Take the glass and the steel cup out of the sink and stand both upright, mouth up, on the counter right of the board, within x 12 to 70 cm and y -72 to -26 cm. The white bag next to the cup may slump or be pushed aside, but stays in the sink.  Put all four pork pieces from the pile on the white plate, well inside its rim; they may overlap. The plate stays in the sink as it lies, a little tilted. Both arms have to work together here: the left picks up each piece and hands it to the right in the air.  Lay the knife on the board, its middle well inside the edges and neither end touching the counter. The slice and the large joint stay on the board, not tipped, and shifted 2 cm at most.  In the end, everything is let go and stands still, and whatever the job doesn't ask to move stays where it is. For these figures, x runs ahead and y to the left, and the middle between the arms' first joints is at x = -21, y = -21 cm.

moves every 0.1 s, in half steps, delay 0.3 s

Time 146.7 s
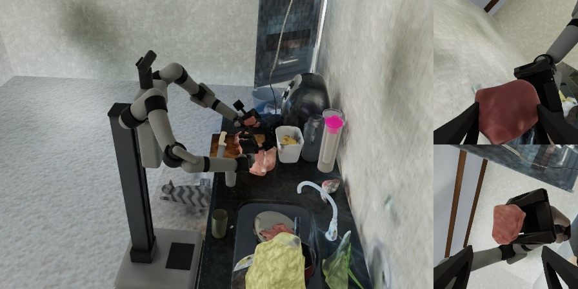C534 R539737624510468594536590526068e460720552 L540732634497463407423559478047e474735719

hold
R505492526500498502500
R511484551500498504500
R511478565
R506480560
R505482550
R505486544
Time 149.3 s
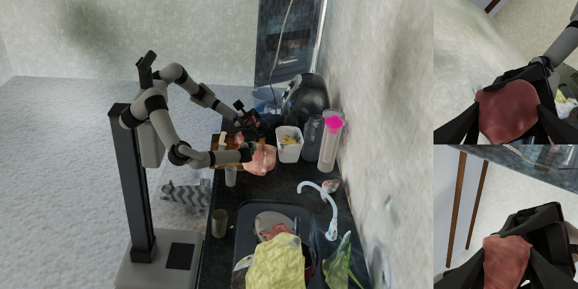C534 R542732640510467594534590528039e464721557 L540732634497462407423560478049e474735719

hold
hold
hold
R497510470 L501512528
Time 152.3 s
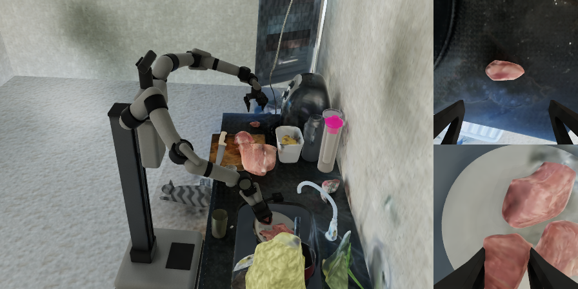C534 R558810549543590510524500403038e466720558 L556771730502600498403501476081e469693733

R499512508 L500496504
R502500504 L500498504
R504498502 L500498504
R504498502
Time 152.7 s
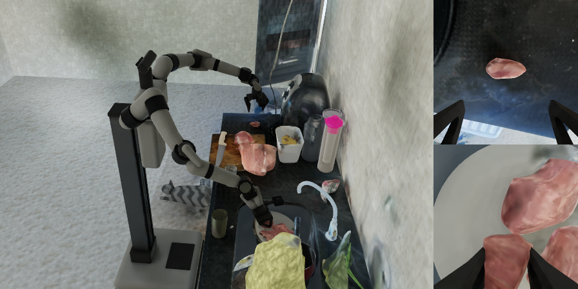C534 R559814550543590510524499403038e468723561 L557772730501600500403501476081e470694732

R504498502
hold
hold
hold
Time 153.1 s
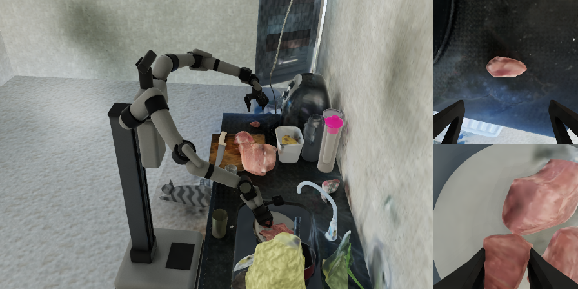C534 R559815550543590511524500403038e468723561 L557772730501600501403501475081e470694732

hold
R500500500500500500518 L500530504
R500500500500500500518 L498560504500498500500
R500500500500500500516 L498588502
L496602496
R492472501 L499586494
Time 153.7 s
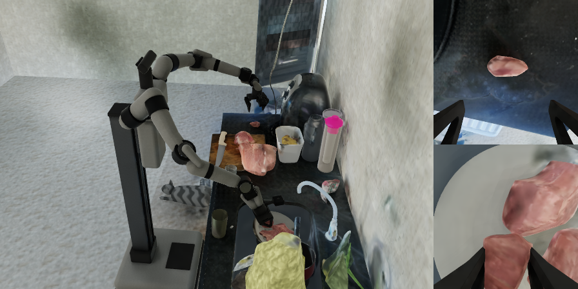C534 R559814550544589511525500403045e468723560 L557774731501600501403502474081e470695731

R484442502 L501564492
R475414489496504502500 L503548494
R475392468494508503500 L504540496
R480386464494510503500 L504524496
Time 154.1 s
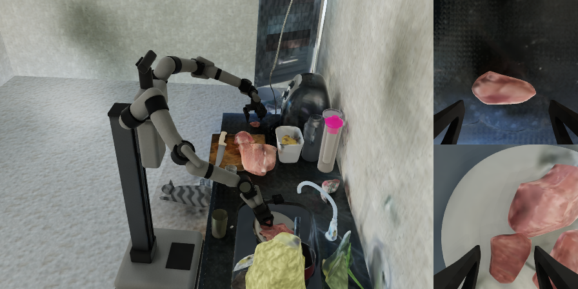C534 R559812553544589514525502403053e466722558 L556792732499600502404500473081e473704729

R481392468494512505500 L502512496
R481424476496508504500 L504502498
R488446485496504502500 L504500498
R489474491 L504500498
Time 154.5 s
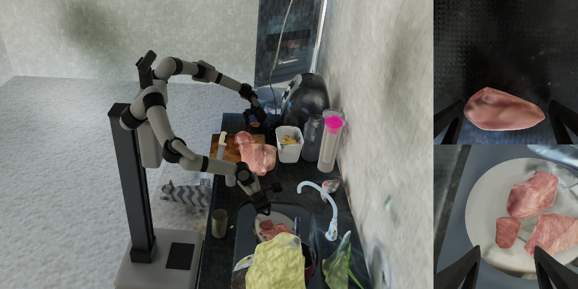C534 R555793550543590510520502402053e459712550 L556797732500600502404500473081e475707728

R492490497 L504500498
R496496498
R496496496
R496496496
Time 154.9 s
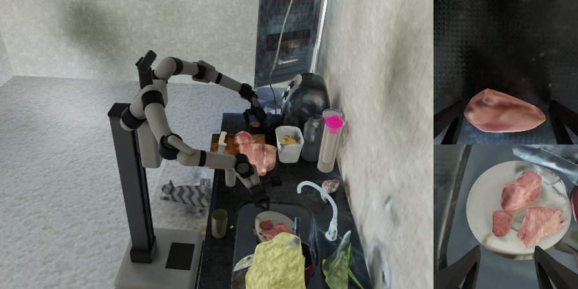C534 R553784547543590508517501401053e457707547 L556797732500600501404500473081e475708728

R498496498
hold
hold
hold
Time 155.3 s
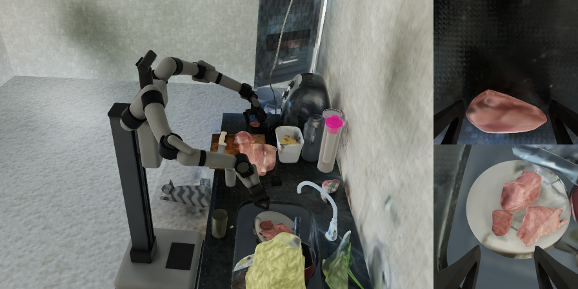C534 R553784547542590508517501401053e457706547 L556797732500600501404501474081e475708728

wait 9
L500500500498500500460
L500500500498500500460
L500500502500500500460
L498500502500500502460
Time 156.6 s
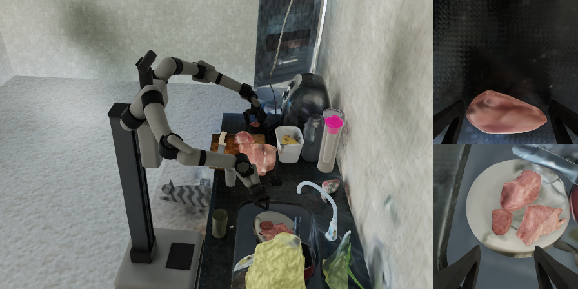C534 R553783547542590507517500401053e457706547 L557798731501600501403501474074e475708728

L498500502500500502460
L500500502500498500460
R495484515512498501500 L500466500
R491468529526494499500 L500434500
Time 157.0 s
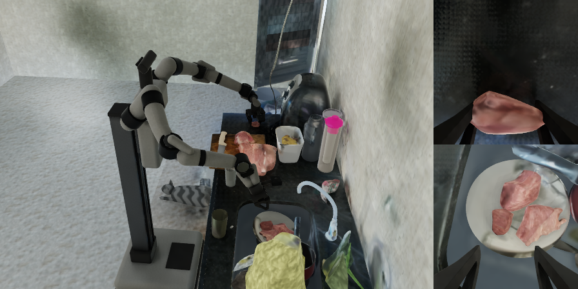C534 R553783547542590507517500401053e457706547 L557797731501600501403501474053e475708728

R487440548542488498500 L498392478491502493490
R484422560554486496500 L494368458481504488490
R487410566560486496500 L485376429468508481490
R485412568560486496500 L475398412459510476490
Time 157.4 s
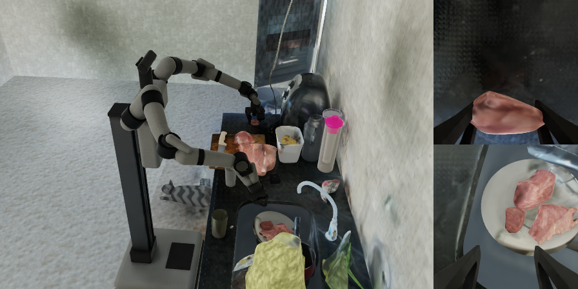C534 R551780552540589520520513403053e455704546 L556791729500600499403500475053e472704730

R480424578560484496500 L469414397457512474490
R481432586560484496500 L469420393457512476490
R484440596560484496500 L470430386455512476490
R482456600562484498500 L474438384455512474490
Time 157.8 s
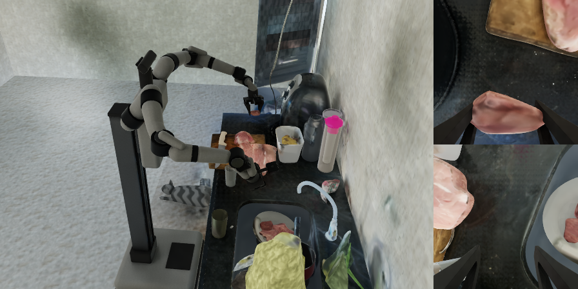C534 R547764567538571559530551419053e450700543 L553767712514595473402509480053e462691737

R484464612562484498500 L476450382451514473490
R486468618562484496500 L475462380445516474490
R488470632564482495500 L475476376443516476490
R487476630564484497500 L476480370445516476490
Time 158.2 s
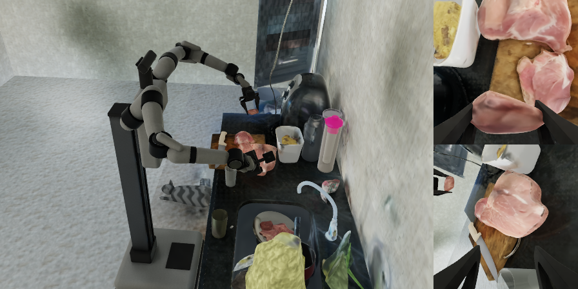C534 R543751587530539587539578451053e449702542 L549752686527577442404523485053e454686741

R489480610554486496500 L477480358443518474490
R492484593544488495500 L475478352443518474490
R496488563530494497500 L477486376452516479490
R498490542522496498500 L485484397460512480490
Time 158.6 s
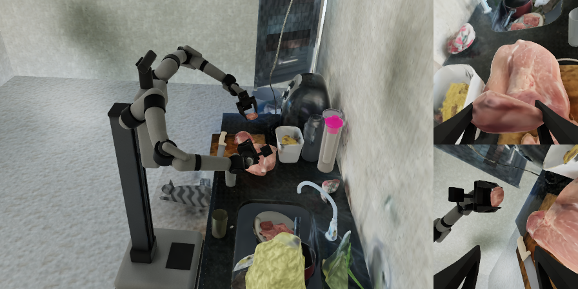C534 R540746611520499598543590492053e452713545 L545745662531542415408537484053e456694741

R500492518512498499500 L495488434474506487490
R502498504 L493492454483506492490
R504500500 L498494482491502495490
R504498500 L502498496
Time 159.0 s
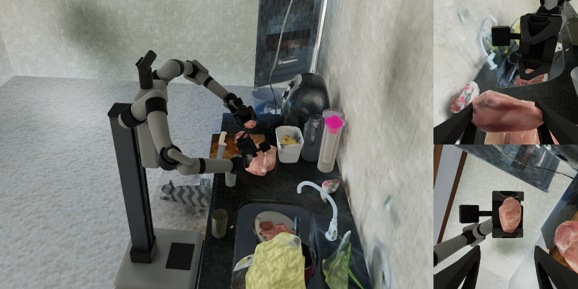C534 R538744623514482597544589510053e455720548 L541742640526510404413545481053e464710737

hold
hold
hold
hold
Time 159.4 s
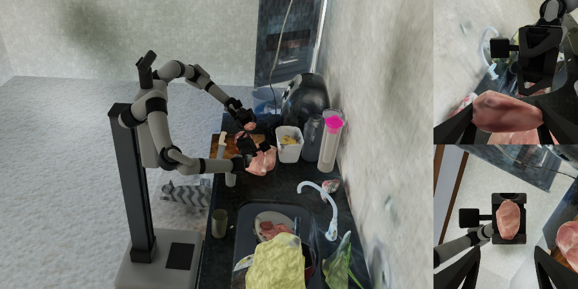C534 R538744624514481597544589511053e455721548 L541741635524503403414546479053e466715735

hold
hold
hold
hold
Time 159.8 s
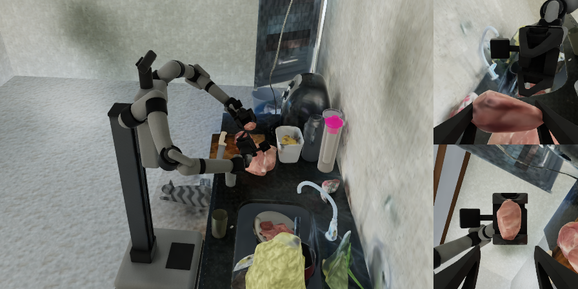C534 R538743624514480597544589512053e455721548 L541741635525503403414546479053e466715735

hold
R513494525
R525486550502502500500
R525480564
R519482562
R513488551
R511488545
R503496528
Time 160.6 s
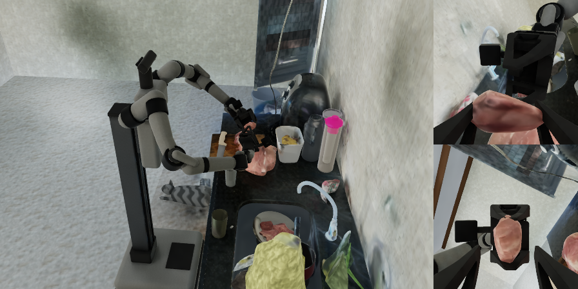C534 R542742632515477596544589515053e459724552 L541741635525503403414546479053e466715735

R499500512
hold
hold
R500502500496500500460
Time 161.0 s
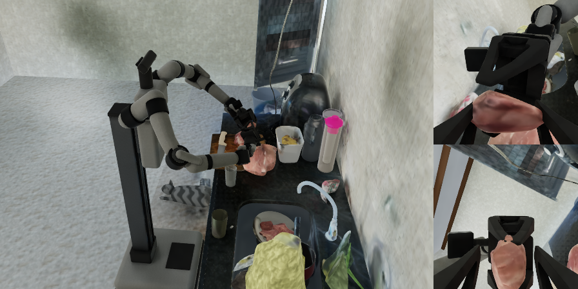C534 R544739640515476596545588515053e462726555 L541741635525503403414546479053e466715735

R500502500496500500460
R498502500498500500461
R498504500498500500481
R498504502498500500481
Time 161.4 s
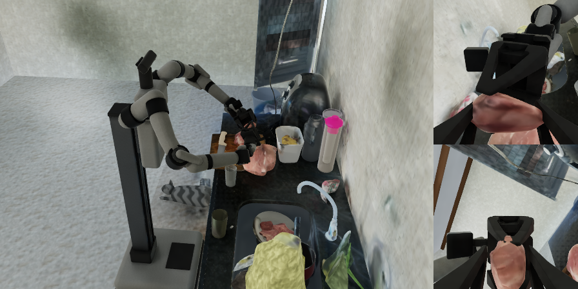C534 R544739640515477596545588515030e462726555 L541741635525503403414546479053e466715735

R500504500500500500481
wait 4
L500498500500502500528
L500498500500502500528
L500500500500500500524
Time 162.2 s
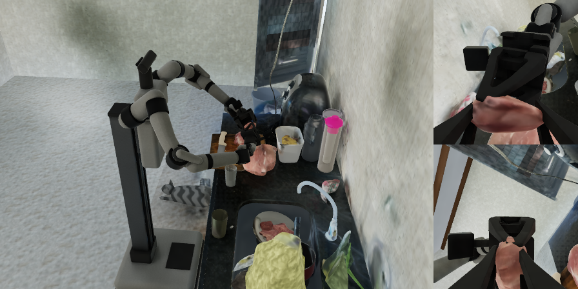C534 R544739640515477596544588514020e462725555 L541741635525503403414546479053e466715735

L502502502500498500505
R502496498
hold
hold
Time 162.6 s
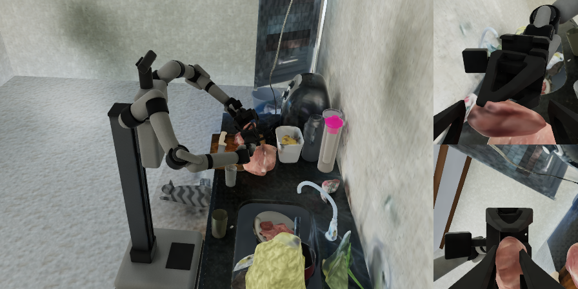C534 R544739640515478596545588514020e462725555 L540741634524502403414546480079e466715735

R496506466 L497500526
R491514435 L491500553
R499530392472510503490 L481502590
R506536369448518505490 L474506613
R509534356436520505490 L472508622
R510516364434518501490 L472508622
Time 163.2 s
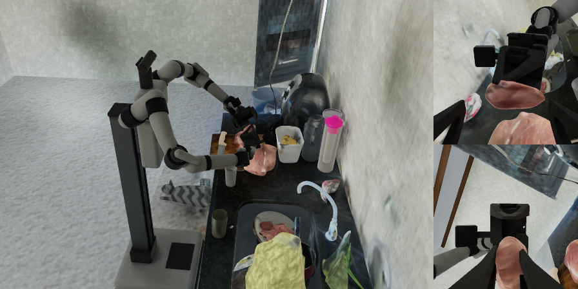C534 R543741632516479597545589512020e460723553 L539740640524501403414547479079e464712737

R512522366434518503490 L477508605
R510528366434518503490 L479510591
R511532374436518503490 L484508560
R511538378434520505490 L490506539
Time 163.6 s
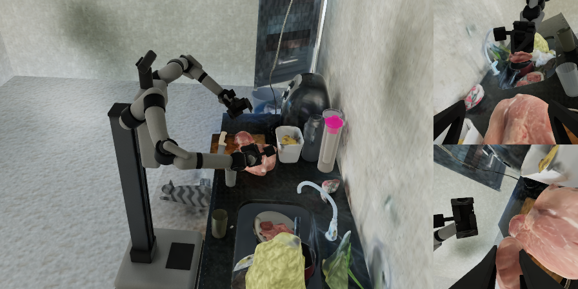C534 R546750604530522593540586467020e453709544 L533739663524501403414547479079e455704743

R512554382436520507490 L494504521
R516560382438518506490 L497504510
R519576389436520507490 L496506504
R521584409436518505490 L496506504
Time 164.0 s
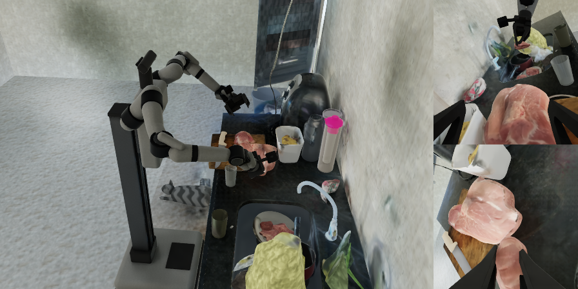C534 R549757578541561568531561427019e450701543 L531739673524502403414547479079e452700744

R523588433438516504490 L496504504
R525590435440518504490 L498504504
R526606463466510502490
R521634490490502503490
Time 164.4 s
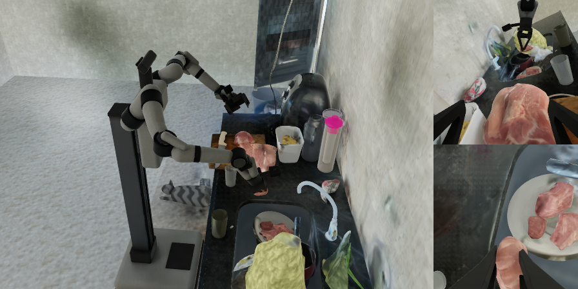C534 R553772554545585526516521403019e454702545 L531739674524502403414547479079e452700744

R508630503
R507604513
R510568515
R511546513
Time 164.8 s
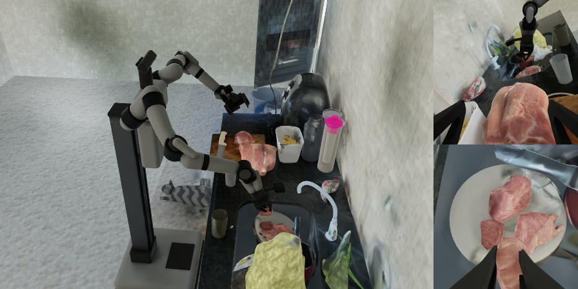C534 R557794544545589502508498400019e461712552 L531740674524502403414547479079e451700744

R509536507
R507534507
R501524510
R499514510
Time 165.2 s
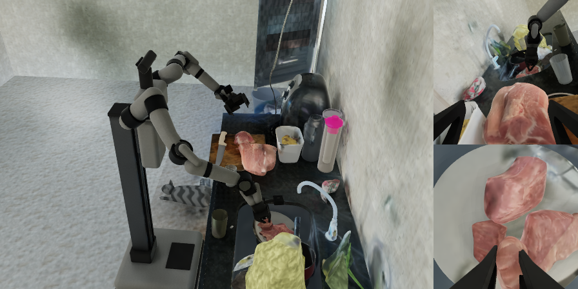C534 R558808544544590502509498400019e465721557 L531740674524502403414547479079e451700744

R503500506
R505498506
R504496504
R504496504
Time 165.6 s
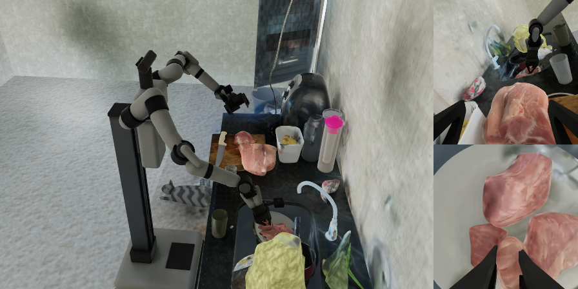C534 R558812545544590503509499400019e467723559 L531740674524502403414547479079e451700744

R504498504
R502498504
R502498504
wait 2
R500500500500498500521
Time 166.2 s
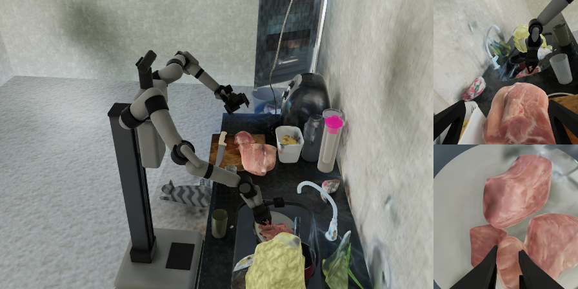C534 R559811545545589503509499400019e467723559 L531740674524502403414547479079e451700744

R500500500500498500521
R500500500500500500518
hold
hold
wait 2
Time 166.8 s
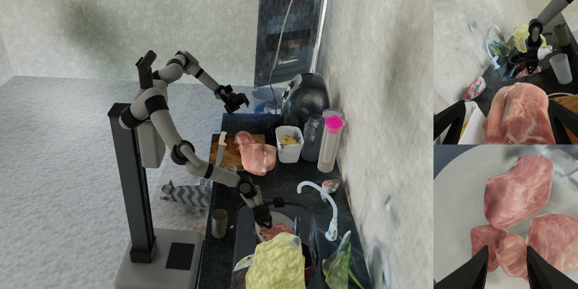C534 R559811545545589503509499400037e467723559 L531740674524502403414547479079e451700744

R494474501
R486448501
R476424497498498502500
R472408483496496504500
